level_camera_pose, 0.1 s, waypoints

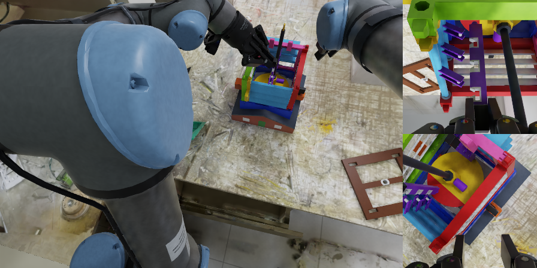R 250 581 466, -28 95 11, 90 23 36, 33. L 114 618 482, 67 71 -21, 30 0 95, 14. Camera 885, -12 91 40, 99 13 0
R562645367472595511590523536033 L529654371567571479530500595014

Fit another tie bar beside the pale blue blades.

R562645366472595511590522536033 L529656370567571479530500595000
